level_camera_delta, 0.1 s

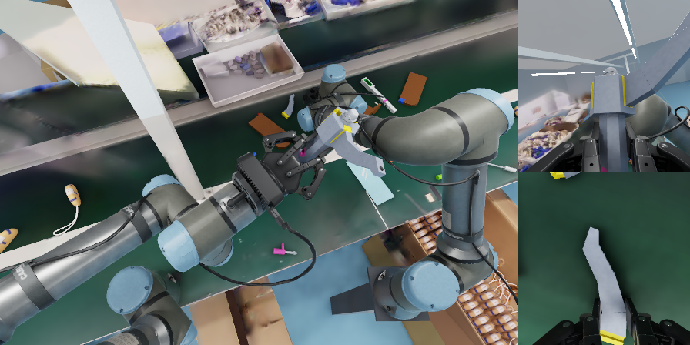R 243 1011 731, 1 100 -1, 77 0 64, 31. L 106 435 287, 81 -9 58, 59 23 -78, 32. Camera 1008, -2 89 46, 100 2 0

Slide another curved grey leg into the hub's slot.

R501498500500500500469 L500500500500500500469
